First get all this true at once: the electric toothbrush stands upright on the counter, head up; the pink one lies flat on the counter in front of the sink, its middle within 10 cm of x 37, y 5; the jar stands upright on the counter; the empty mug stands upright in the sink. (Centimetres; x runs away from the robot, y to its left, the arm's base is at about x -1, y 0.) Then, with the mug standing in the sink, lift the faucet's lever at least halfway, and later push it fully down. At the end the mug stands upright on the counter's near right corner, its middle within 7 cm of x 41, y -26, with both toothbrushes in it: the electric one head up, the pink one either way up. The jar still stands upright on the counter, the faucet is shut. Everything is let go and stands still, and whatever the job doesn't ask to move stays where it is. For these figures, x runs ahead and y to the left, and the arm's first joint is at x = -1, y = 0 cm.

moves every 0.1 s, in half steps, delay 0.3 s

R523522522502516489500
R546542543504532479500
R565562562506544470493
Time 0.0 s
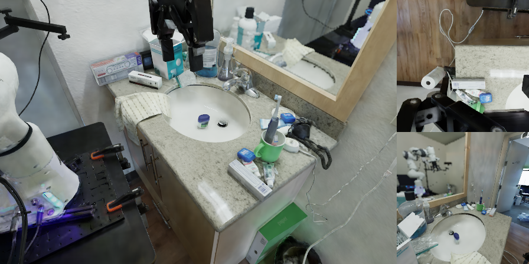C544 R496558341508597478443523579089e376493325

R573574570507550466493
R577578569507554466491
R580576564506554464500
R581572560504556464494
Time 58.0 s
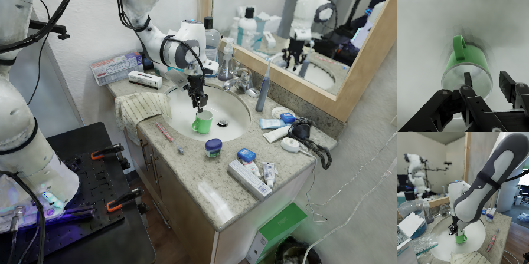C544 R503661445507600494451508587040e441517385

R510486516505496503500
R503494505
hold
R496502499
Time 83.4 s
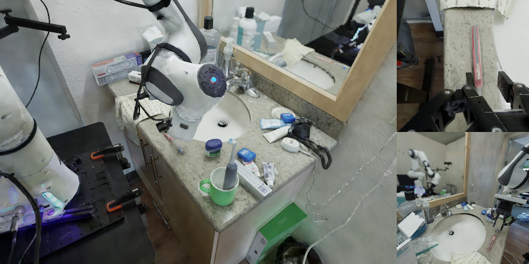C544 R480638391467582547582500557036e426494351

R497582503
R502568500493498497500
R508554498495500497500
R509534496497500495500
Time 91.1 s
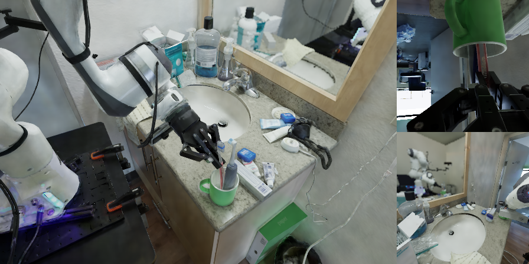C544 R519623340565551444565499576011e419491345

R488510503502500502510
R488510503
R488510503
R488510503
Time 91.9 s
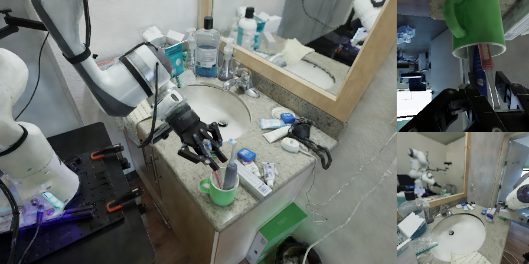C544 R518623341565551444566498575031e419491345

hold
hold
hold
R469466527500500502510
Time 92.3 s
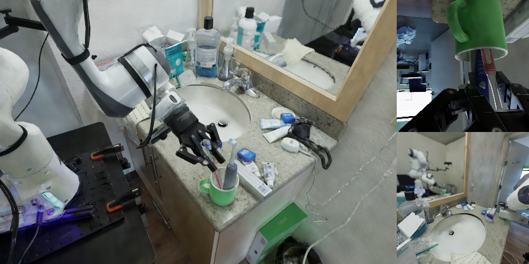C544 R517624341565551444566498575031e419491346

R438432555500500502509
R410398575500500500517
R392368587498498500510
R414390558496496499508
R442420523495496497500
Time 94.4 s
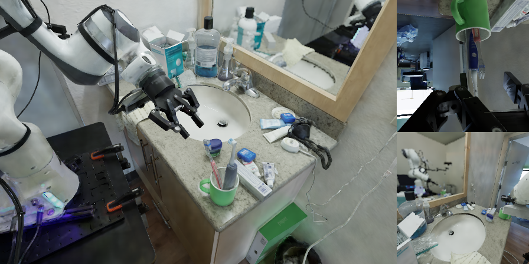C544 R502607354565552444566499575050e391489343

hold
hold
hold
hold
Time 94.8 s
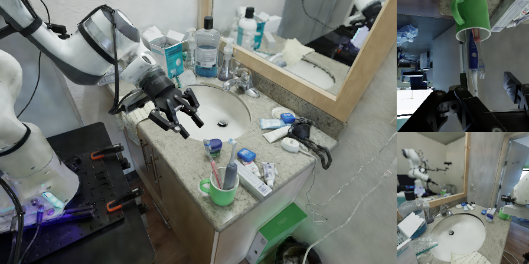C544 R502607354565552444566499575050e391489343

hold
hold
hold
hold
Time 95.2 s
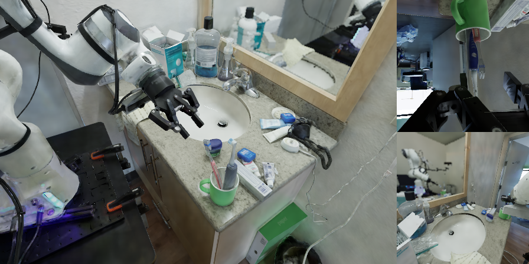C544 R502607354565552444566499575050e391489343

done
